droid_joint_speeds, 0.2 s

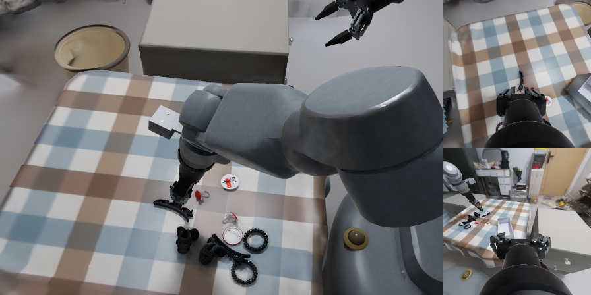R joints -114 61 47 114 25 -7 -15, 297 -331 205, 79 19 -58, 24 -97 0, 101. L joints -8 -70 82 -62 -120 29 -32, 558 96 69, 24 -6 -97, -27 -96 0, 29. Camera 404 569 851, 9 -62 -78, -99 -14 0

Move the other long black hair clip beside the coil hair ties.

[0.00, 0.00, 0.00, 0.00, 0.00, 0.00, 0.00, 0.00, -0.04, 0.55, 0.06, -0.78, -0.08, -0.09, -0.27, 0.70]
